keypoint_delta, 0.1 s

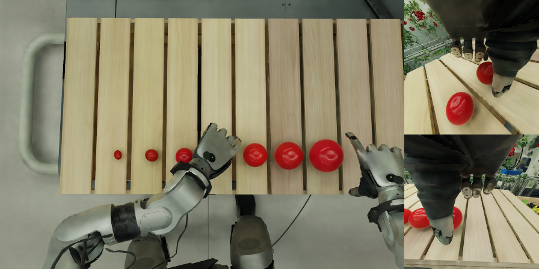R 291 733 28, -2 100 -1, 4 -1 -100, 89, tips -18 -54 135, -19 -167 127, 3 -89 86, 15 -87 85, 32 -94 83. L 36 797 57, -1 100 -1, 65 2 76, 71, tips -6 61 136, -8 151 134, 9 88 86, 22 90 84, 38 96 78. Camera 1105, 1 99 12, 100 -1 0

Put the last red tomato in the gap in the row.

R500500500500500504501500495t500499500i500501500m500500500 L499457499513501516485500485t498493499i496510495m500500500r500500500
